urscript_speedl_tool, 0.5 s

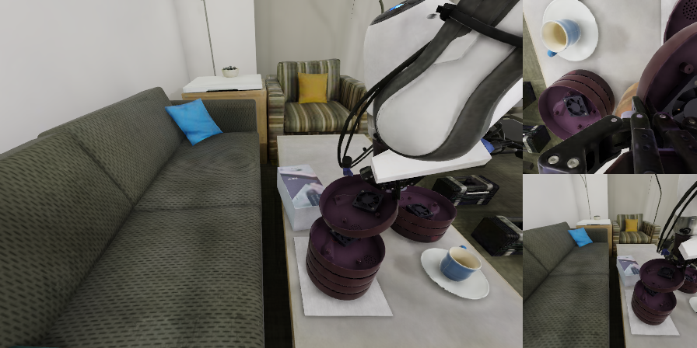R 284 301 359, 33 94 9, -93 32 17, 4. Camera 547, -2 55 83, 100 3 0

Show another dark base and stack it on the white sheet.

speedl(in_tool([0.064, 0.031, 0.057, -0.38, 0.16, 0.00]), a=5)
rq_move(254)
